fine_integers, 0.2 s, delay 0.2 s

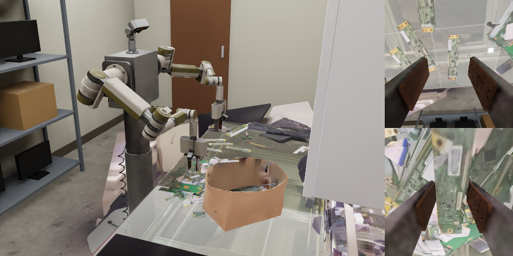R 355 -36 43, 1 -1 -100, -99 11 -1, 39. L 383 331 145, -2 0 -100, -8 -100 0, 50. Camera 950 -1676 906, -32 88 -34, 94 34 0
35495,-3612,4268,-20942,23403,-134,3853,38298,33071,14511,-31382,1301,289,5021

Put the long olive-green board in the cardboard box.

36387,-3975,5215,-21059,23341,-269,2526,38293,33068,14513,-31385,1302,287,5032
